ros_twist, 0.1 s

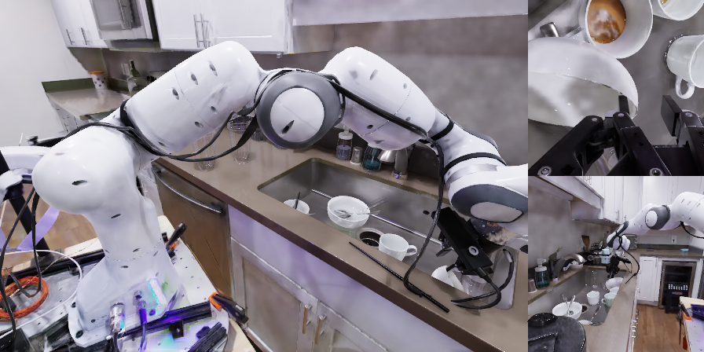R 640 -389 -34, 16 31 -94, 43 83 35, 36. Camera -25 -493 480, 53 71 -47, 80 -60 -1

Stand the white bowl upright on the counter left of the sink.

twist: {linear: {x: 0.007, y: 0.014, z: -0.044}, angular: {x: 0.00, y: 0.00, z: 0.00}}
gripper: {position: 0.036}
